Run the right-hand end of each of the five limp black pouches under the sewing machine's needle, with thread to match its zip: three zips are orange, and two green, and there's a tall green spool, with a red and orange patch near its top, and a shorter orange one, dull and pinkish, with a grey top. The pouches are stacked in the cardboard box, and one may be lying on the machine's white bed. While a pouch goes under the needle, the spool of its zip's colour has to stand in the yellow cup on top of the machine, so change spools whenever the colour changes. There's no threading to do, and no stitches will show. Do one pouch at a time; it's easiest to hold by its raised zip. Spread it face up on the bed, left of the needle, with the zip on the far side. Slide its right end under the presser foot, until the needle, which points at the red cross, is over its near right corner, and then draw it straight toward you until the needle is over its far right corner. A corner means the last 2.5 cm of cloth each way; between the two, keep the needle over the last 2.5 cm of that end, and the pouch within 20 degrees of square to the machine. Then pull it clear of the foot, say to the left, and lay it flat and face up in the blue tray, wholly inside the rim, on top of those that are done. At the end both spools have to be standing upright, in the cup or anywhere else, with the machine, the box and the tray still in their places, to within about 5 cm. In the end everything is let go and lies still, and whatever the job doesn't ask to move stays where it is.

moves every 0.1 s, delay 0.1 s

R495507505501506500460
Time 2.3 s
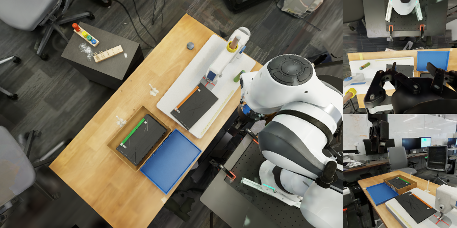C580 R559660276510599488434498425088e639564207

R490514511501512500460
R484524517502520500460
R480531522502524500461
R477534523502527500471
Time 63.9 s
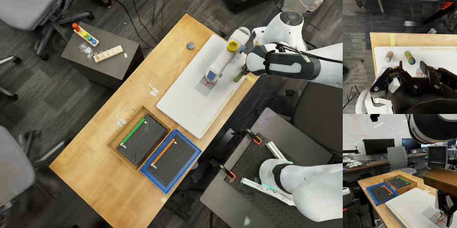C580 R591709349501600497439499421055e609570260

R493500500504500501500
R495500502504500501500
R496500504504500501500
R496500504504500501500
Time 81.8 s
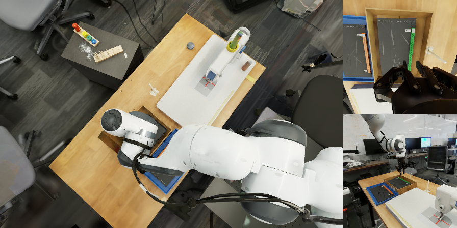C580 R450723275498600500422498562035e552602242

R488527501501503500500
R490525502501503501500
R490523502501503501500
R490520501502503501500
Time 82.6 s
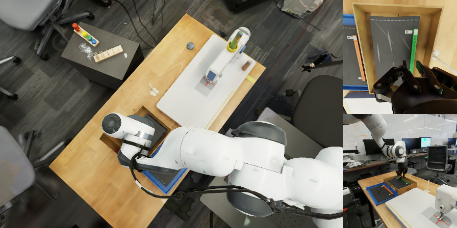C580 R449734275500600500422500562035e548611243

R493515502502503502500
R492513502502503502500
R492510502502503502500
R492507502502503502500
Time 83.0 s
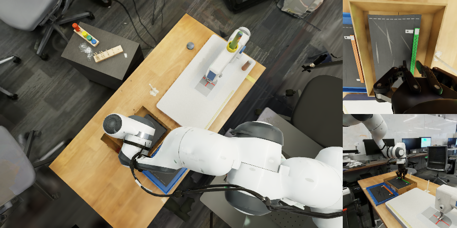C580 R449737275500600500422500562035e548612243

R493506502501503502500
R493505501501503502500
R494506501501503502500
R495506501501503502500
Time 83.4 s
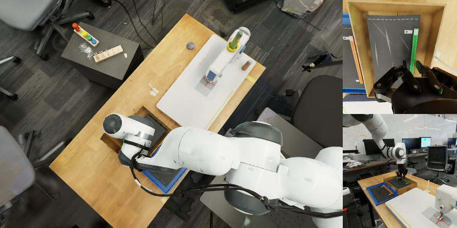C580 R448737275499600500422499563035e547613243

R496505501
R498502500
hold
hold
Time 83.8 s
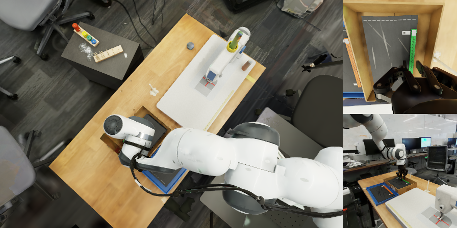C580 R447739275498600501424498565035e547614243

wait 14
R501499500500500499492
R502499500500500499492
R502499500500500499480
R502499500500500499486
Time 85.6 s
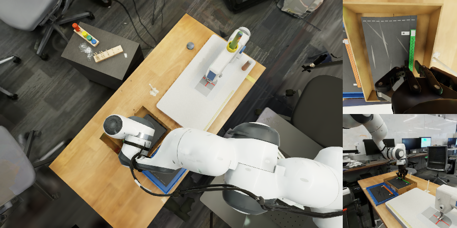C580 R446739275498600501424497565026e547614243

R502499500500500499489
R502499500
R502499500
hold
hold
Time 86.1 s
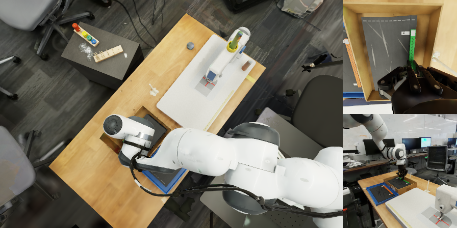C580 R447739275498600501424498565013e547614243

hold
hold
hold
R500502500
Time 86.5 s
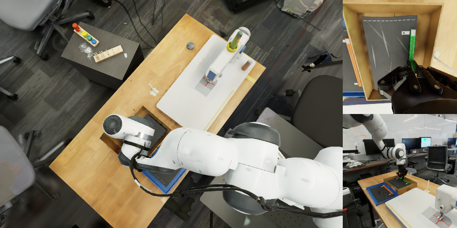C580 R447738275499600501424498565013e547614243

R499505500
R499505500
R499505500
R499505500
R499505500
R499505500
R499504500
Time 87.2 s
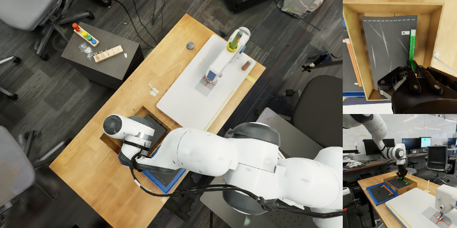C580 R447739275499600501424498565013e547614243

R499503501501500501486
R498503501501500501486
R498503501500500501488
R498503501500500501488
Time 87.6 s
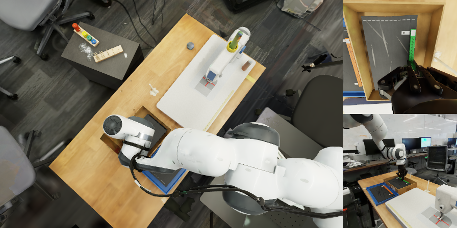C580 R447739275499600501424498565012e547614242

R498503501500500501488
R498503501
R498503501
R498503501
R498503501
R498503501
R498503501
R498503501
R498503501
R498503501
R498503501
R498503501
R498503501
R499494500
R500485499
R503469497
R507453494
R516437487
R526427480499500499490
R537423474
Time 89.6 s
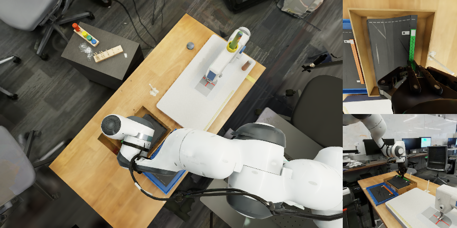C580 R446731274497600502424496564012e549609241

R535441478499500497490
R540442476499500496490
R541446477498500496490
R541443476498500496490
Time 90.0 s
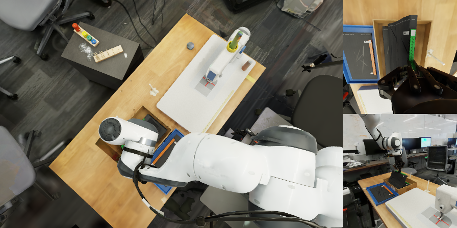C580 R452716268497600501423497564012e556595238

R538446479499500497490
R534451481499501497490
R527464487
R521475492
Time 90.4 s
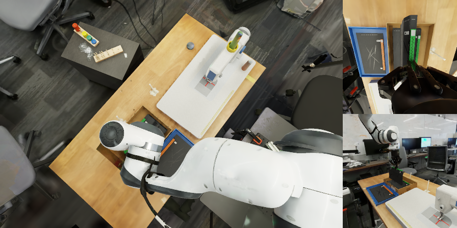C580 R458705263499600500424499565012e562586235

R516483496
R513487497
R511487497
R509487497
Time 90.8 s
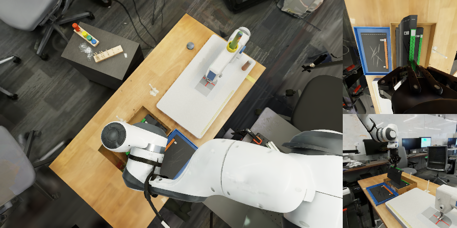C580 R461703262500600500424500565012e565584234

R506489498
R504493499
R501498501
R500502501
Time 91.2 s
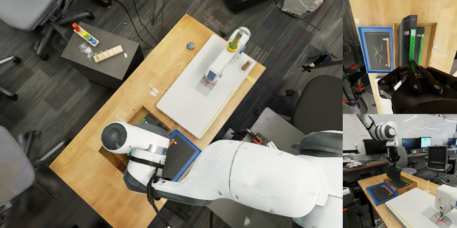C580 R463699261501600499424501565012e567581234

R499503501
R498503501
R497502501
R496502501
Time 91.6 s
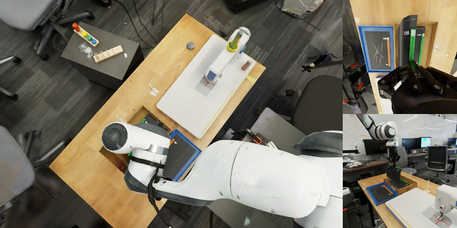C580 R464699261501600500424501565012e567581234

R496502501
R496502501
R496502501
R496502501
R496502501
R496501501
R496501501
R497500501
R498500501
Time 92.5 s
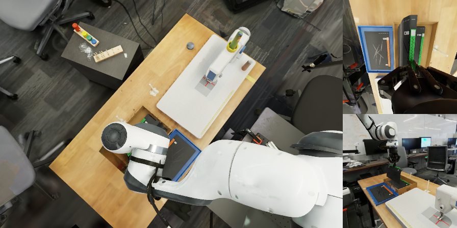C580 R463699261501600500424501565012e567581234

hold
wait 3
R510500503
R520500507
R533500512500499500490
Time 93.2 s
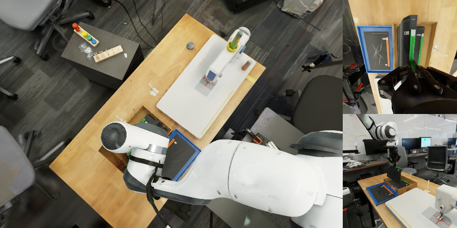C580 R463699262501600500424501565012e567582234

R545499514
R553496514499497501490
R557493514499496501490
R559492513499496501490
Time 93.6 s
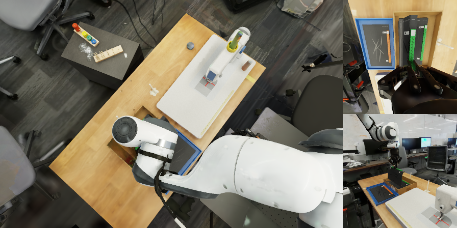C580 R471702267502600501425501566012e570579235

R559492512499496502490
R559492511499496502490
R559493510499496502490
R558493510499496501490
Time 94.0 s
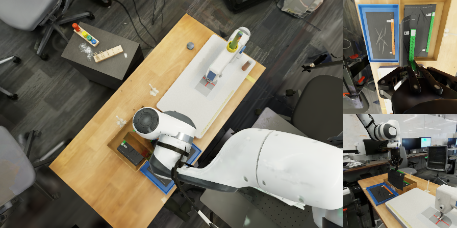C580 R485701273502600500424501566012e578573235

R557493510499496501490
R557493511499496502490
R556493511500496502490
R556493511500496502490
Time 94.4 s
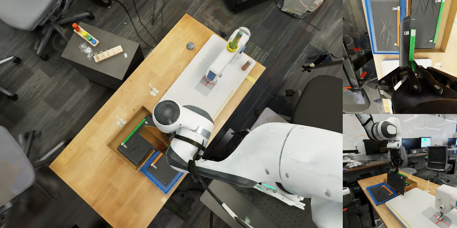C580 R499701278502600500424502565012e586569236

R556493510500496502490
R555493510500496502490
R555493510500496502490
R555493511499496502490
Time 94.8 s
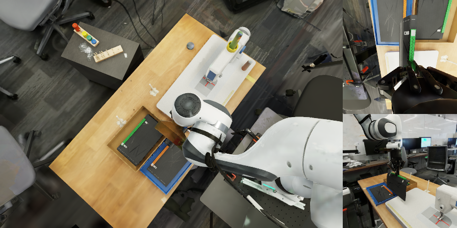C580 R513701283502600500424502565012e594566235

R554493511499496502490
R554493511500496502490
R553493510500496503490
R552494510500496503490
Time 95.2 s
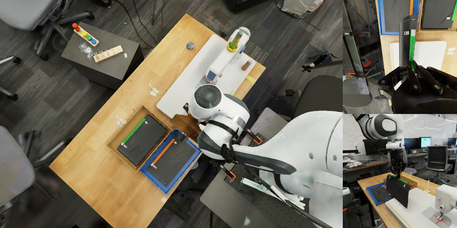C580 R527701288503600500423502564012e602563235

R551494510500496503490
R547500514500496502490
R542506517500496502490
R526517520500496502490
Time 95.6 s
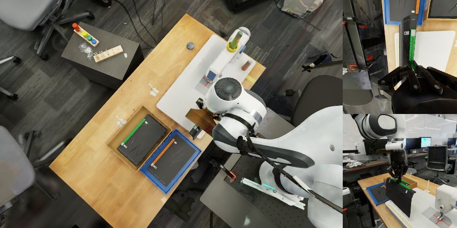C580 R538702293503600500423502564012e608562235

R512525521500496502490
R496532520500497502490
R484537520499497501490
R477539521
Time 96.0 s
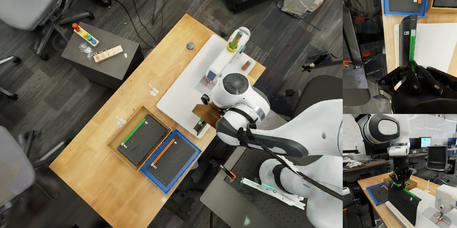C580 R544708299501600500422501563012e604564238

R472539523
R470540522
R470540523
R471539523
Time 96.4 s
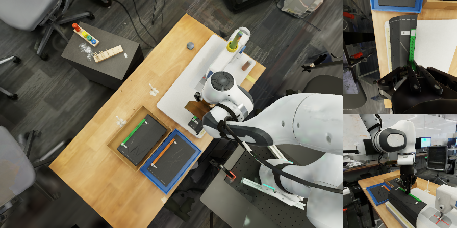C580 R538717305501600500422501562012e592568244

R472539524
R471537525
R470535526
R467531528
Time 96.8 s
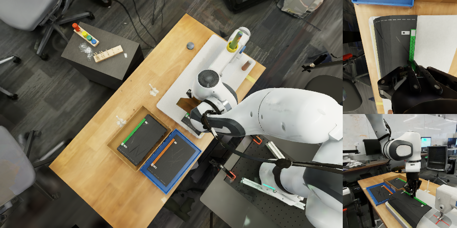C580 R530728312502600501421501562012e579578251

R465527529
R463521530498499502490
R462517530497499502490
R462511529496499501490
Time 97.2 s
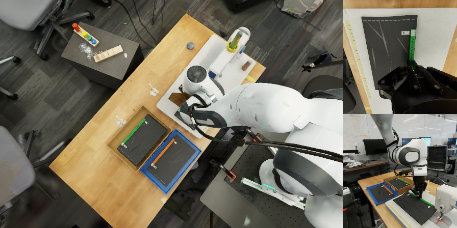C580 R520735321502600503421499562012e572587257

R462507529496499501490
R472505520496499501490
R478504520496499501490
R483504518495499501490
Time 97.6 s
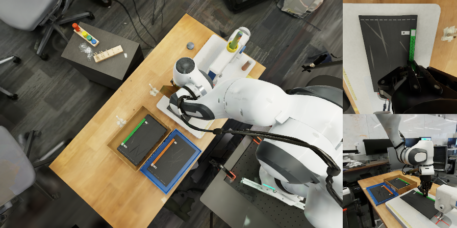C580 R512737330501600504421499561012e567593261

R487503514495499501490
R495503514495499501490
R501503512495499501490
R504503510495499501490
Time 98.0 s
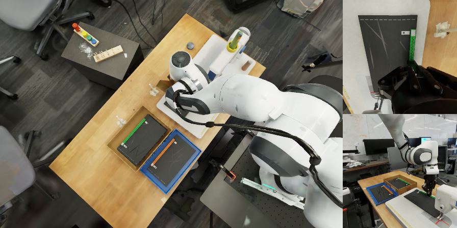C580 R508737337501600504421499562012e566598264

R505502507495499501490
R505502504496498501490
R507501506496497501490
R509501508496497500490
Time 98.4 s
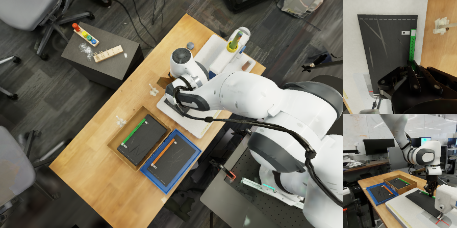C580 R508737339501600503422499563012e566599265

R511500510496497500490
R513500511497497500490
R513501510497496500490
R513501509497496500490
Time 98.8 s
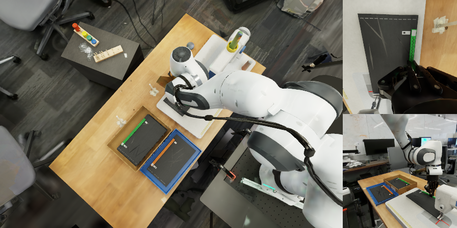C580 R508737340501600502423499564012e566600266

R513501509497496500490
R513501508497496500490
R513501508497496500490
R513501507497496500490
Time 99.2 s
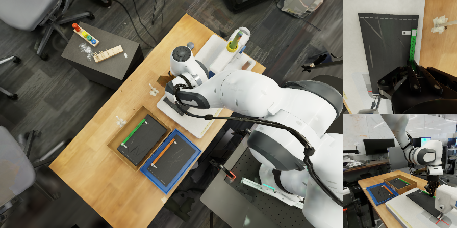C580 R508737340501600502423499564012e566600266

R513501507497496500490
R513501507497496500490
R513501507497496500490
R513501507497496500490
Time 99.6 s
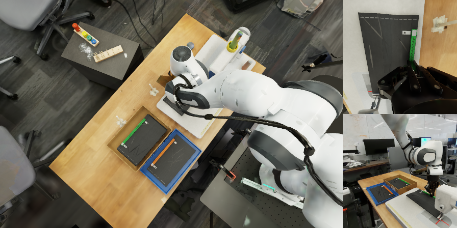C580 R508737340500600502423499564012e566600266

R513501507497496500490
R510501503497495500490
R506501499497495500490
R502501496497496500490
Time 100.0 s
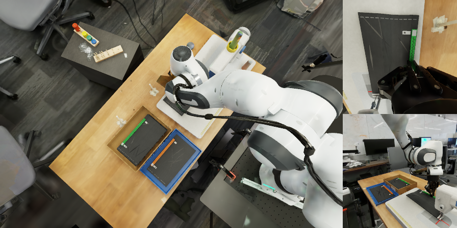C580 R508737340500600502423499564012e566600266

R498501493497496500490
R494501489497496500490
R491501486498497500490
R491501487497497500490
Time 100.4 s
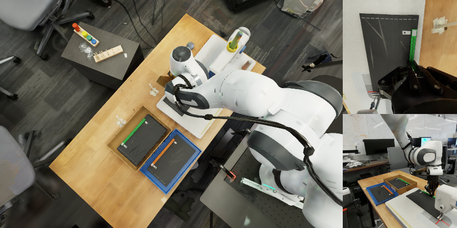C580 R507737340500600502422499563012e566600266

R494501490497498500490
R499501496497499500490
R503501501
R507501505
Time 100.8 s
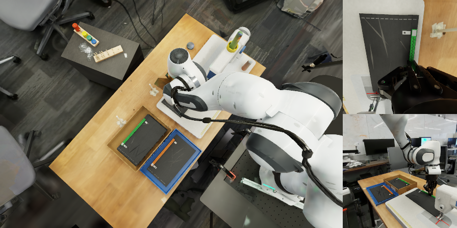C580 R505737338500600502421499561012e565600265

R511501508497499499490
R510501506497499499490
R510501506497498499490
R510501505497498499490
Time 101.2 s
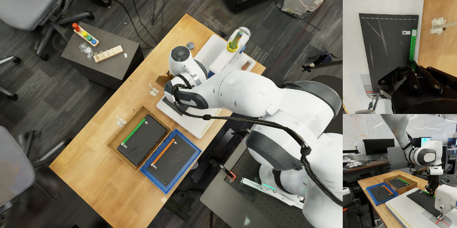C580 R507738341500600503422499562012e566601266

R510501505497498499490
R509501503497498500490
R509500503496497500490
R509500503496497500490
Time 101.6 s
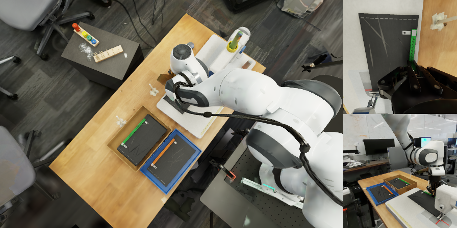C580 R508738343500600503422498563012e566601267

R508500503496498500490
R507501501496498500490
R505501499496498500490
R503501497496498500490
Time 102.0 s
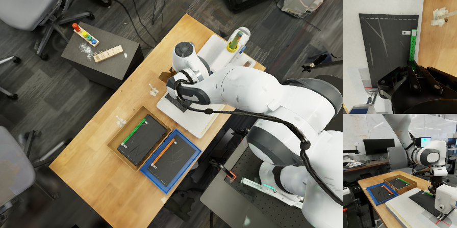C580 R510737345500600503422498563012e567601268

R503501496496498500490
R502501496496498500490
R503501495496498500490
R502500496497498500490
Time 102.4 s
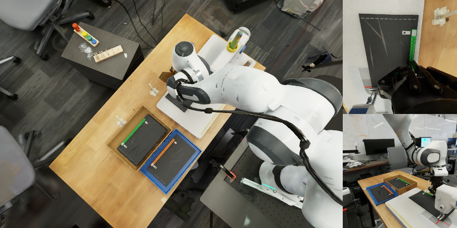C580 R511738345501600502422499562012e567601268

R500500497
R498500497
R498500497
R498500498
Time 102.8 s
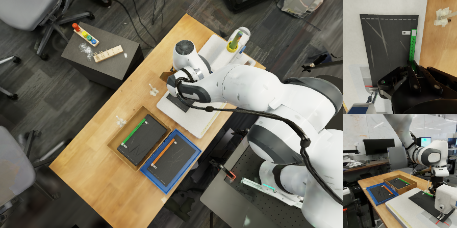C580 R511738345501600500421501561012e567601269

hold
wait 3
R507497495
R513494489
R521494482
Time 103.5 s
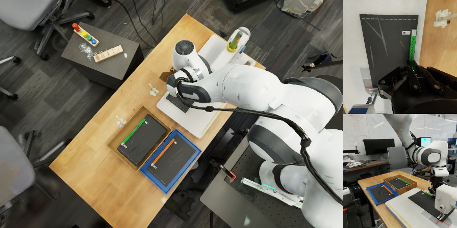C580 R511738344501600499421501561012e567601269

R529493476
R533492473
R535492471
R536493470
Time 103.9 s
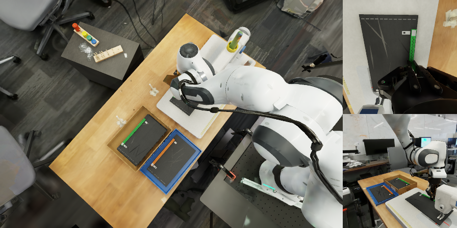C580 R517739340502600498421503561012e569598268

R534493471
R527493476
R523493478
R520494480
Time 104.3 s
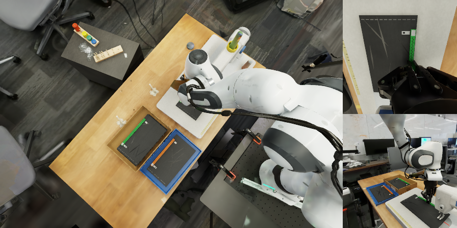C580 R525739334502600498421503561012e572593265

R518494482
R517494484
R514495486
R513495487
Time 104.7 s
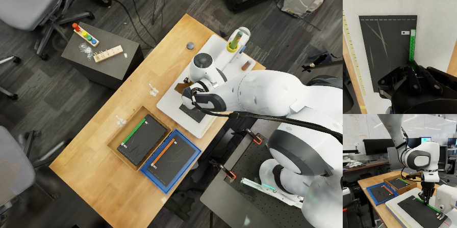C580 R529739330502600498421503561012e574590264

R512495488
R512496488
R512496488
R511496489
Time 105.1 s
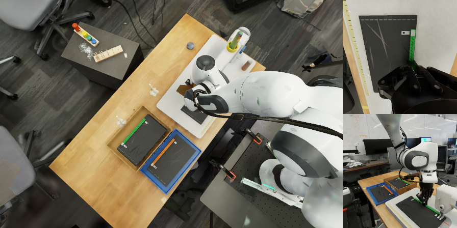C580 R531739328502600498421503561012e574589263

R509496491
R508496492
R506496494
R506496494
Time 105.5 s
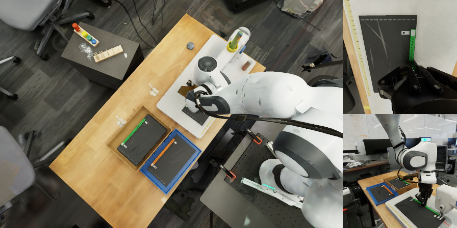C580 R532739327502600498421503561012e575588263

R505496495
R505496495
R504496495
R503496497
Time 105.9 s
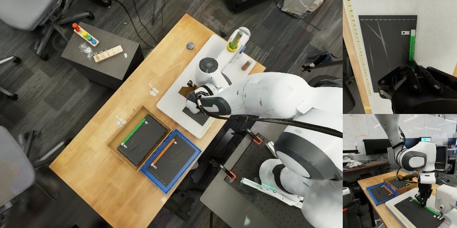C580 R533739326501600499421502561012e575587263

R500496498
R499497500
R498498502
R499499503
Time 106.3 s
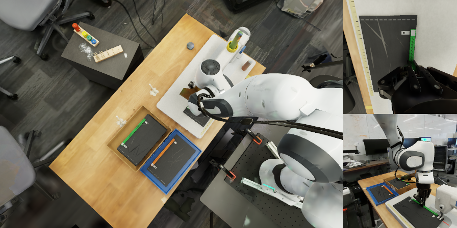C580 R534738325501600499421501561012e576586262

R499500503
R499500503
R499500503
R499500503
R499500503
R499500503
R499500503
R494500493
R489501484
R482500471
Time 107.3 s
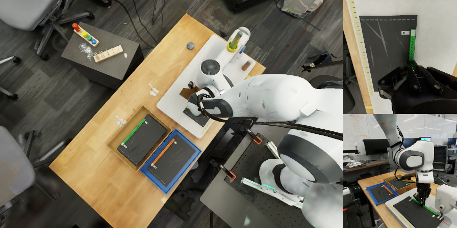C580 R533738325501600500420501560012e576586261

R479500461499501501490
R483487461
R490473463
R499450471
